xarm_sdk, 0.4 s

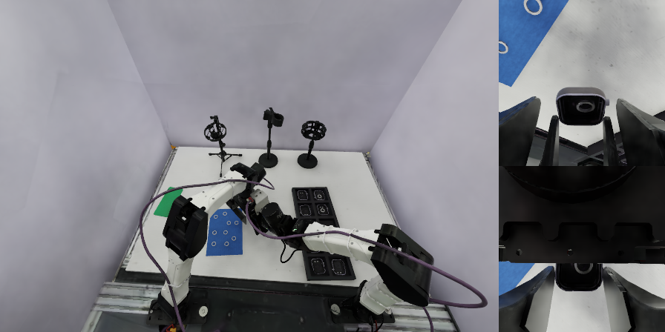R 292 36 100, 65 53 -54, 64 -77 1, 43. L 312 55 88, 5 5 -100, 63 -77 0, 70. Camera -77 43 832, 66 2 -75, 0 -100 -3
right.set_servo_cartesian([291.9, 35.7, 99.9, 179.3, -57.3, 40.2])
right.set_gripper_position(414)
left.set_servo_cartesian([311.8, 55.3, 88.3, -179.8, -4.1, 39.4])
left.set_gripper_position(671)

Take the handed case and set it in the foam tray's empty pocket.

right.set_servo_cartesian([263.4, -65.6, 95.7, 178.0, -54.2, 30.5])
right.set_gripper_position(2)
left.set_servo_cartesian([328.6, 115.3, 103.4, -180.2, -4.0, 36.1])
left.set_gripper_position(670)
